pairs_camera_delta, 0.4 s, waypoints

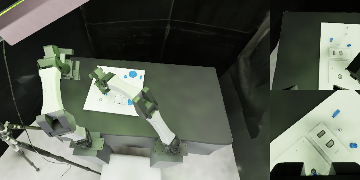R -198 16 1009, -33 13 93, 74 -57 34, 10. L -358 -67 850, 3 -5 100, 100 7 -2, 74. Camera 932, 1 -52 -86

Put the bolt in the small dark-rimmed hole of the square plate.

R: position x=-3 y=+4 z=+3 rotation rx=+0.2 ry=+0.1 rz=-0.6 grip=-10
